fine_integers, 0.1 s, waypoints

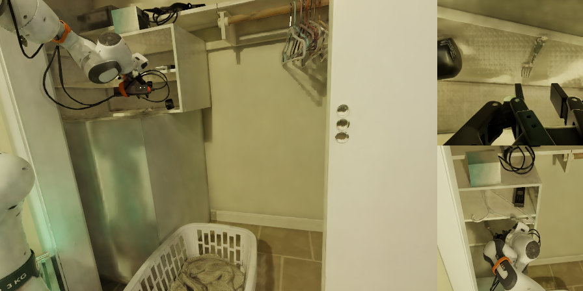R 566 397 901, 56 65 -51, -76 65 1, 36. Camera 79 -605 859, 68 70 -22, 71 -70 -8
56569,39653,90063,-8927,19597,5140,3559

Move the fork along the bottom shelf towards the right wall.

55631,39286,90687,-9057,19372,5211,3460
